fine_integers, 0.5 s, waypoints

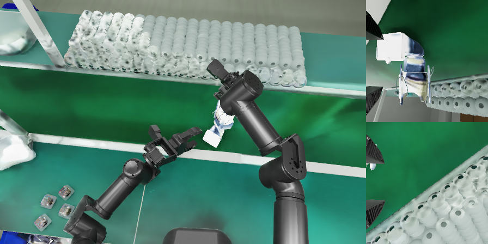R 733 -152 214, 53 13 -84, 67 -67 32, 54. L 553 -48 116, 51 -75 -42, 33 -28 90, 69. Camera 79 24 1096, 49 0 -87, -1 -100 0
73328,-15223,21428,26461,12198,8396,5400,55313,-4793,11589,18915,7060,3083,6925

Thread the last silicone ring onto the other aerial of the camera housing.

done
